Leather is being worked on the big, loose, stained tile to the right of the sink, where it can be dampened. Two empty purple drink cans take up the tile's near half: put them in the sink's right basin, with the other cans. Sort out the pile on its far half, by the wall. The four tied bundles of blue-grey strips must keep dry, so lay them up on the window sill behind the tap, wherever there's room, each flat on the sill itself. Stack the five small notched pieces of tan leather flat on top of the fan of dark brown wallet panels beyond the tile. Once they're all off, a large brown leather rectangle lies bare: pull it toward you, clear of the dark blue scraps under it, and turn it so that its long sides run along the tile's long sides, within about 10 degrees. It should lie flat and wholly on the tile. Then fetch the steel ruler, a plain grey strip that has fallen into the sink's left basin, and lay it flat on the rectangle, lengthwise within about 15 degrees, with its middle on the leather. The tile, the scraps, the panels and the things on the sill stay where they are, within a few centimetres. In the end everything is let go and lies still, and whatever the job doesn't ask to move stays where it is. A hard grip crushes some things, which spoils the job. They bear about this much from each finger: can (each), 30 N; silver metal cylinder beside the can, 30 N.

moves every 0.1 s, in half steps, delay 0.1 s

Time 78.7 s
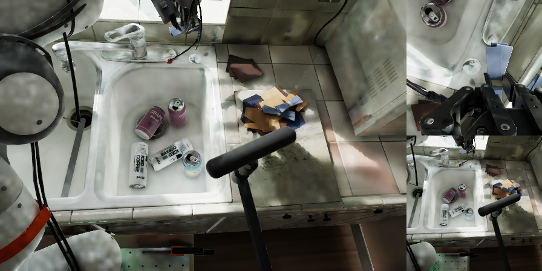C564 R500652412499599514448488585021e441581298

R407464584498422485490
R408472579498426483490
R411476575498428483490
R419482569498434483490
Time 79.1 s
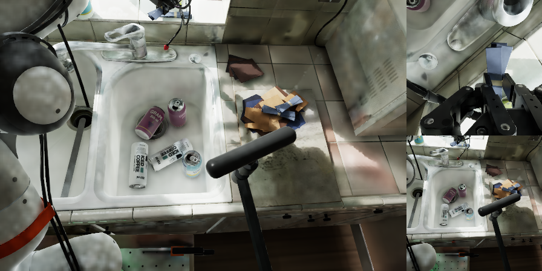C564 R481649425496599516418488557021e442585302

R426486565500436484490
R437496557500442484490
R444502553502446484490
R457514544502452484490
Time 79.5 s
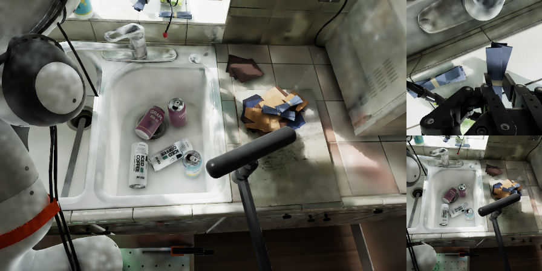C564 R467650435496599516404491526021e441593308

R465522536502456486490
R481526524501464488490
R493528519503468488490
R503520511503478490490
